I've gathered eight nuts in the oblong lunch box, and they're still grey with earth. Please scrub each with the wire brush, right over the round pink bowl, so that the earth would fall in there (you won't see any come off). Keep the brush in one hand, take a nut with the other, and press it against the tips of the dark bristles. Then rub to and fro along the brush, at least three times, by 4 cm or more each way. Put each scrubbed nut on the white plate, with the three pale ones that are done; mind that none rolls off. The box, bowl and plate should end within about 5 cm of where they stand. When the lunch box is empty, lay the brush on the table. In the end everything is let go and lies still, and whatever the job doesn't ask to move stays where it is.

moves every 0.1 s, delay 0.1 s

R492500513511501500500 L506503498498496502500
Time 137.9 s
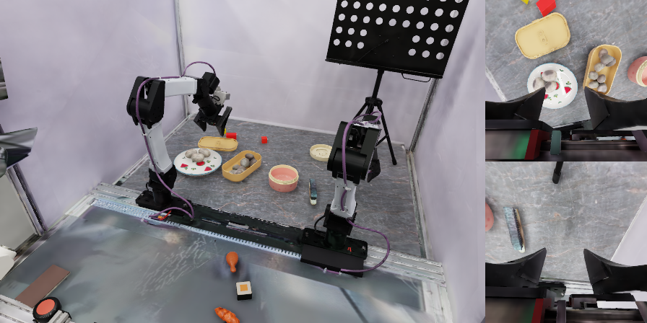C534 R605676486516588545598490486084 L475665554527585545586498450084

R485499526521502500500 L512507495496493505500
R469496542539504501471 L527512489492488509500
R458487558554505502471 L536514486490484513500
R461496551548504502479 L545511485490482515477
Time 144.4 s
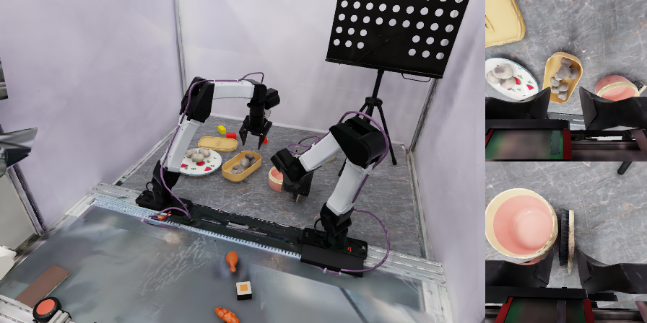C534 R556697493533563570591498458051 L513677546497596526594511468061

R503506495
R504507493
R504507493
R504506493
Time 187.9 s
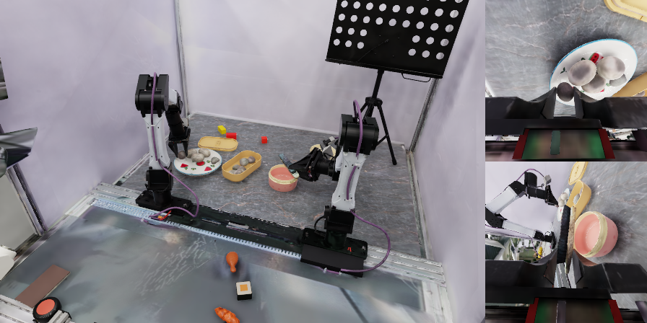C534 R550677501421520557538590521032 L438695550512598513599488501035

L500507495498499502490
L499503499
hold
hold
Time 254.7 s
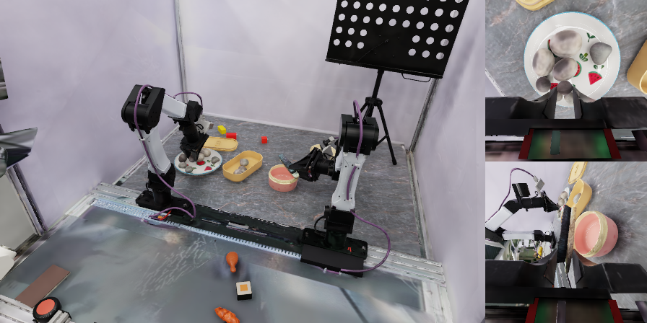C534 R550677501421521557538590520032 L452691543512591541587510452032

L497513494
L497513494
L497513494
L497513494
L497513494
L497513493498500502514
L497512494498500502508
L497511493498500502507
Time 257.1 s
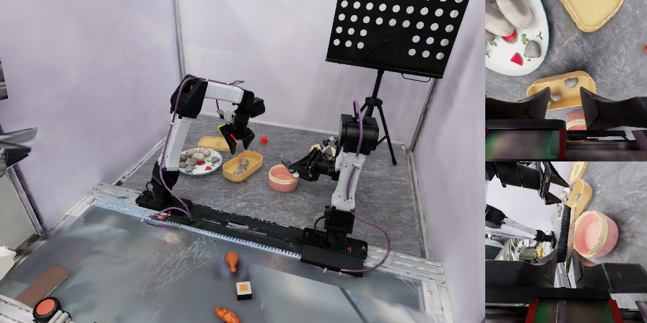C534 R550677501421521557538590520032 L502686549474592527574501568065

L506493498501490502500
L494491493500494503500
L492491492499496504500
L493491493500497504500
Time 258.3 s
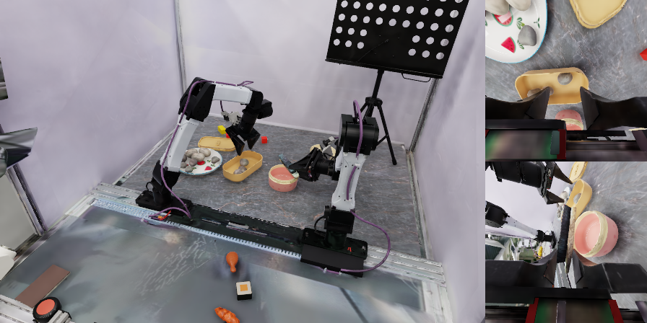C534 R550677501421521557538590520032 L503685548469592525567503574065

L500498502
L500498501
L501498501
L501498501
L501498501
L501498501
L501498501
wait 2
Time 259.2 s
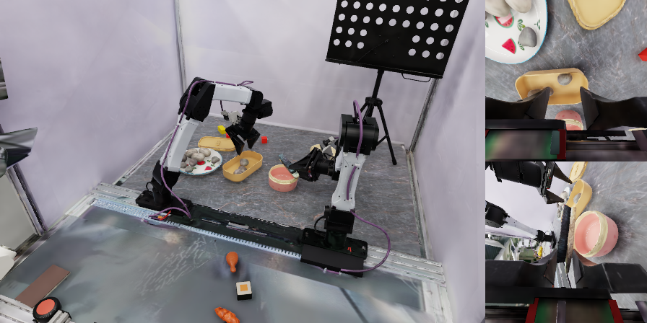C534 R550677501421521557538590520032 L503684548469592526568502574065

hold
hold
hold
L501509502501500499491
L502517503501500498491
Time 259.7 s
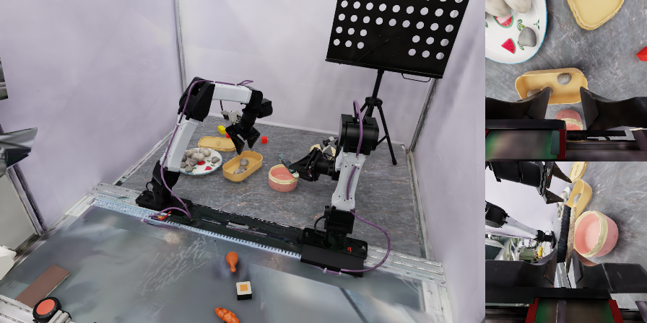C534 R550677501421521557538590520032 L503684549470592526568501574062

L500524501501500498493
L498528498
L499527498
L500525499
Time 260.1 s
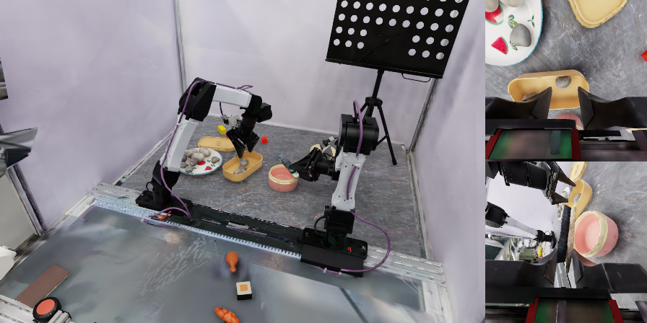C534 R550677501421521557538590520032 L503690549471592527568500574055

L499526498499500501500
L495528496497500503500
L495524495497500503500
L494522495497500504500
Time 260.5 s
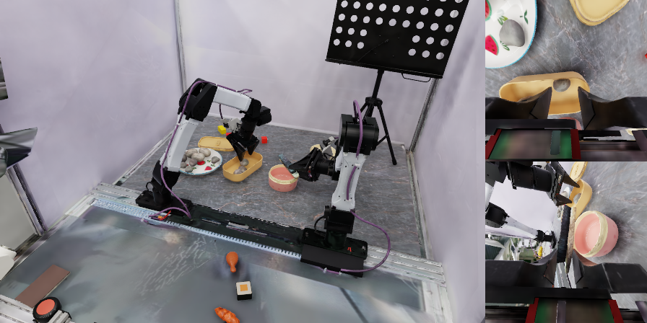C534 R550677501421521557538590520032 L504693549473592529567497574055

L494520494496500504500
L494518494496500504500
L493518494496500504500
L493518494496500504500
L494517494496500504500
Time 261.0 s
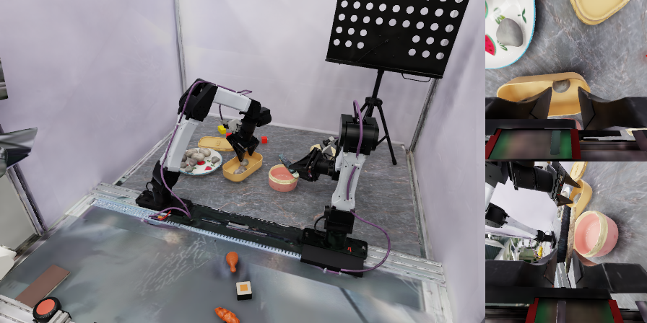C534 R550677501421521557538590520032 L504695549473592528567497574055

L495515495497500504500
L497510497498501502500
L498504498
hold
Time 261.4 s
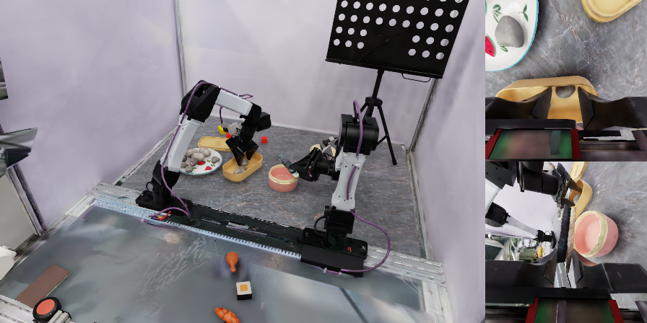C534 R550677501421521557538590520032 L502699547469592526568502574055

L502497501
L501497500
L501497500
L501497500
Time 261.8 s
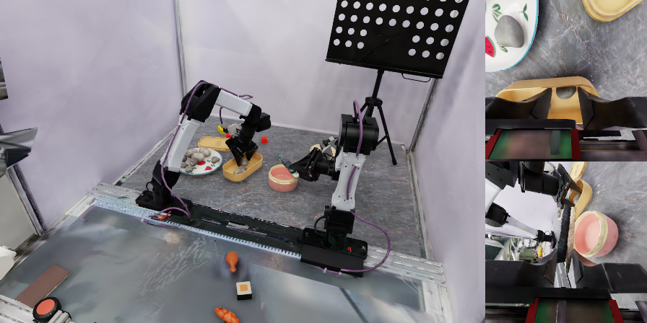C534 R550677501421521557538590520032 L502699548469592526568502573055

L501497500
L501497501
L501497501
L501497501
L501497500
L501497500500499500460
L501497500500499500460
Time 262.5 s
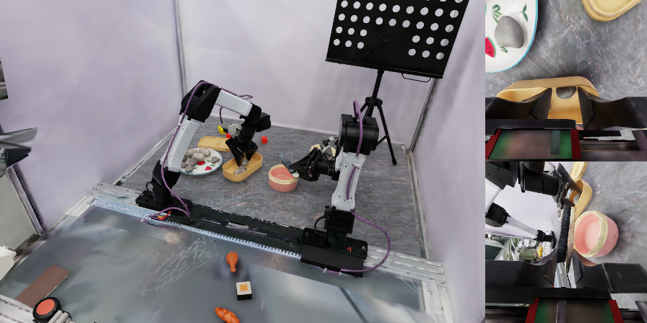C534 R550677501421521557538590520032 L502699548469592526568502573043

L501497500500499500460
L501497501500499500460
L501498501500499500460
L501497501500499500460
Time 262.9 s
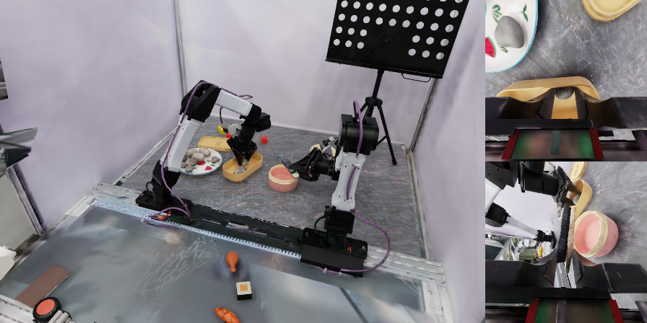C534 R550677501421521557538590520032 L502699547469592526568502573042

L498486498499500501490
L494474495498500503490
L495462497501503502490
L497452500504505501490
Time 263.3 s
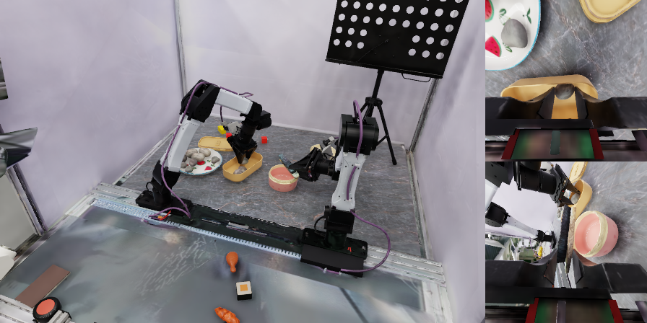C534 R550677501421521557538590520032 L502695547468591525568504573042

L505434511517518497490
L513418521530531494490
L527413514538537491490
L538418505542538490490
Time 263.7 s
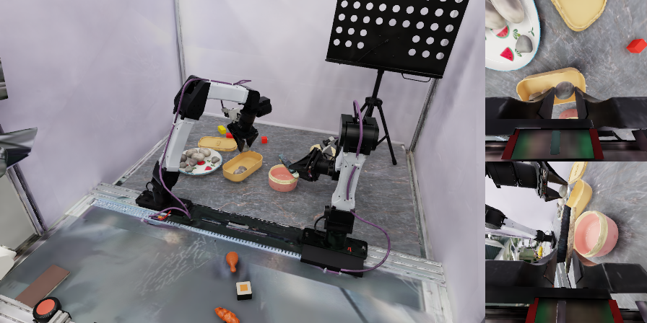C534 R550677501421521557538590520032 L505674549482587546581486557042

L554434489542536490490
L567450479541534491490
L572459470540533492490
L572458466539533491490
